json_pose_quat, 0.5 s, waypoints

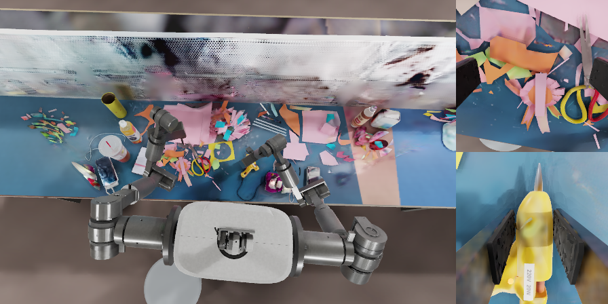R 421 -71 23, 18 14 -97, 64 -77 0, 30. L 434 336 109, -5 -2 -100, 34 -94 0, 94. Camera 14 23 1297, 32 2 -95, 9 -100 1
{"right": {"position": [0.421, -0.071, 0.023], "rotation": [0.038, -0.934, -0.337, -0.110], "gripper": 0.030}, "left": {"position": [0.434, 0.336, 0.109], "rotation": [0.005, 0.985, 0.173, -0.024], "gripper": 0.094}}

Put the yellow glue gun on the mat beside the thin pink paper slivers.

{"right": {"position": [0.386, -0.018, 0.059], "rotation": [0.047, -0.897, -0.426, -0.105], "gripper": 0.015}, "left": {"position": [0.436, 0.336, 0.112], "rotation": [0.006, 0.984, 0.175, -0.022]}}
